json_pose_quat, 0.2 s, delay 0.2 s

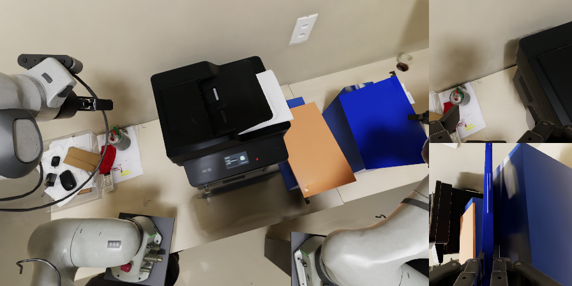R 523 -660 329, 15 86 -49, 12 -51 -85, 13. L 354 395 587, 48 -3 -88, -1 -100 3, 88. Camera 71 2 1114, 34 9 -93, 10 -99 -5
{"right": {"position": [0.523, -0.660, 0.329], "rotation": [0.494, -0.864, -0.014, -0.097], "gripper": 0.013}, "left": {"position": [0.354, 0.395, 0.587], "rotation": [0.014, 0.969, 0.000, 0.248], "gripper": 0.088}}

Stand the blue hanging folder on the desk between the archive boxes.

{"right": {"position": [0.518, -0.628, 0.382], "rotation": [0.448, -0.888, -0.025, -0.104], "gripper": 0.000}}
